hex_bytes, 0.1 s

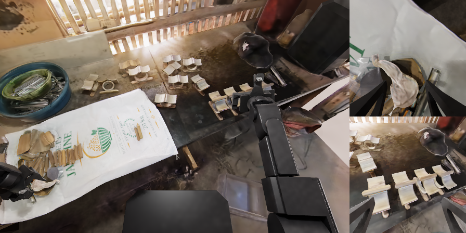R 301 502 395, 10 52 85, 99 -16 -2, 99. L -536 670 65, 20 97 -11, -47 -1 -88, 57. Base. Camera 726, 1 87 50, 100 -1 0

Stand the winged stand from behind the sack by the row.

80080080080080080002C80E81E70B7FC7F37FB6B4800800800
